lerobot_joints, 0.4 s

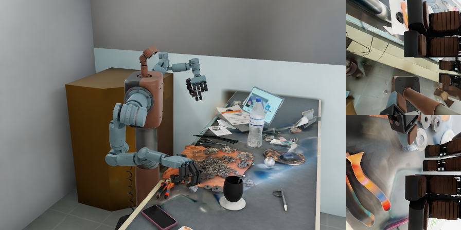R joints 81 -108 104 119 -72 -16 -139, 312 -595 43, 13 -18 -98, -52 83 -22, 29, tips -71 -75 106, -76 -116 113, -52 -122 109, -14 -82 62, 5 -92 53. L joints -151 1 -38 95 7 79 95, 289 413 141, 12 6 -99, 47 -88 0, 83, tips -75 65 113, -92 160 115, -68 172 112, -12 82 61, 8 92 54. Torso joints 256. Base. Head -6 49. Camera 387 -1915 850, -11 93 -34, 99 11 0
{"right_j1.pos": 81.3, "right_j2.pos": -107.6, "right_j3.pos": 103.6, "right_j4.pos": 119.4, "right_j5.pos": -72.0, "right_j6.pos": -15.7, "right_j7.pos": -139.0, "right_grip.pos": 20, "right_thumb_x.pos": -71.1, "right_thumb_y.pos": -75.4, "right_thumb_z.pos": 105.6, "right_index_x.pos": -76.2, "right_index_y.pos": -115.6, "right_index_z.pos": 113.2, "right_middle_x.pos": -51.5, "right_middle_y.pos": -122.2, "right_middle_z.pos": 109.3, "right_ring_x.pos": -14.2, "right_ring_y.pos": -81.8, "right_ring_z.pos": 62.0, "right_little_x.pos": 5.5, "right_little_y.pos": -91.7, "right_little_z.pos": 52.5, "left_j1.pos": -150.6, "left_j2.pos": 1.3, "left_j3.pos": -37.5, "left_j4.pos": 95.4, "left_j5.pos": 7.0, "left_j6.pos": 79.1, "left_j7.pos": 94.7, "left_grip.pos": 56, "left_thumb_x.pos": -75.2, "left_thumb_y.pos": 65.3, "left_thumb_z.pos": 113.5, "left_index_x.pos": -91.8, "left_index_y.pos": 160.2, "left_index_z.pos": 114.6, "left_middle_x.pos": -67.8, "left_middle_y.pos": 171.8, "left_middle_z.pos": 112.1, "left_ring_x.pos": -12.1, "left_ring_y.pos": 82.5, "left_ring_z.pos": 61.0, "left_little_x.pos": 8.3, "left_little_y.pos": 92.2, "left_little_z.pos": 54.0, "t1.pos": 256.3, "forward.pos": 0.0, "left.pos": 0.0, "turn_left.pos": 0.0, "pan.pos": -5.6, "tilt.pos": 48.7}

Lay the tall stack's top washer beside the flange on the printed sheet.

{"right_j1.pos": 80.0, "right_j2.pos": -102.1, "right_j3.pos": 95.7, "right_j4.pos": 123.9, "right_j5.pos": -69.1, "right_j6.pos": -26.0, "right_j7.pos": -141.3, "right_grip.pos": 19, "right_thumb_x.pos": -71.4, "right_thumb_y.pos": -75.1, "right_thumb_z.pos": 106.0, "right_index_x.pos": -76.2, "right_index_y.pos": -115.7, "right_index_z.pos": 113.2, "right_middle_x.pos": -51.6, "right_middle_y.pos": -122.3, "right_middle_z.pos": 109.3, "right_ring_x.pos": -14.2, "right_ring_y.pos": -81.6, "right_ring_z.pos": 61.7, "right_little_x.pos": 5.5, "right_little_y.pos": -91.8, "right_little_z.pos": 52.8, "left_j1.pos": -150.6, "left_j2.pos": 1.3, "left_j3.pos": -37.5, "left_j4.pos": 95.4, "left_j5.pos": 7.0, "left_j6.pos": 79.1, "left_j7.pos": 94.7, "left_grip.pos": 57, "left_thumb_x.pos": -74.6, "left_thumb_y.pos": 65.5, "left_thumb_z.pos": 113.3, "left_index_x.pos": -91.7, "left_index_y.pos": 160.0, "left_index_z.pos": 114.6, "left_middle_x.pos": -67.6, "left_middle_y.pos": 171.4, "left_middle_z.pos": 112.2, "left_ring_x.pos": -12.1, "left_ring_y.pos": 82.5, "left_ring_z.pos": 60.9, "left_little_x.pos": 8.3, "left_little_y.pos": 92.2, "left_little_z.pos": 53.8, "t1.pos": 256.3, "forward.pos": 0.1, "left.pos": 0.1, "turn_left.pos": 0.0, "pan.pos": -5.7, "tilt.pos": 48.6}
